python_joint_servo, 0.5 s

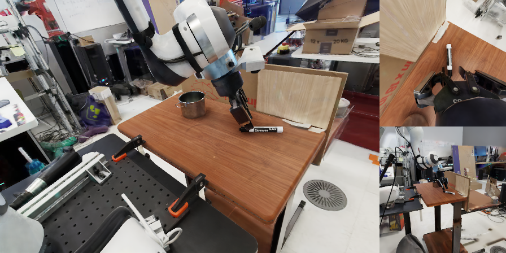R joints 4 32 -12 -124 -56 166 -78, 594 -89 40, 25 -33 -91, -81 -59 0, 48. Camera 162 -357 361, 52 66 -54, 72 -68 -13
arm.servo_j([0.061, 0.556, -0.210, -2.158, -0.984, 2.889, -1.359])
arm.gripper.move(0.048)

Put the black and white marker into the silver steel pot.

arm.servo_j([0.054, 0.618, -0.214, -2.108, -0.986, 2.902, -1.348])
